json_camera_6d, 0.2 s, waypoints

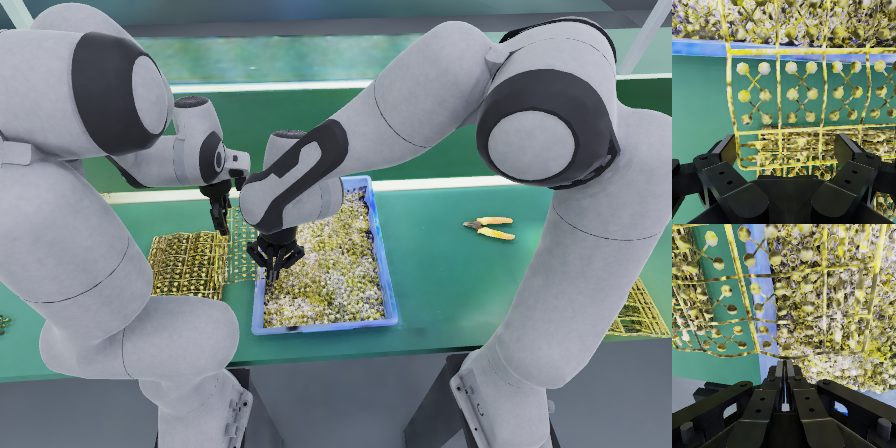R -141 111 868, -19 83 53, 97 9 21, 1. L -279 -11 984, 0 68 73, 13 72 -68, 85. Camera 858, 0 -63 -77
{"right": {"position": [-0.141, 0.111, 0.868], "rotation": [-0.125, -0.554, 0.823, 0.974, 0.089, 0.208], "gripper": 0.001}, "left": {"position": [-0.279, -0.011, 0.984], "rotation": [0.991, -0.101, 0.088, 0.134, 0.723, -0.677], "gripper": 0.085}}

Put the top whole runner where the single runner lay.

{"right": {"position": [-0.113, 0.100, 0.872], "rotation": [-0.115, -0.572, 0.812, 0.970, 0.110, 0.215], "gripper": 0.000}, "left": {"position": [-0.241, -0.011, 0.986], "rotation": [0.992, -0.100, 0.077, 0.125, 0.713, -0.690], "gripper": 0.085}}
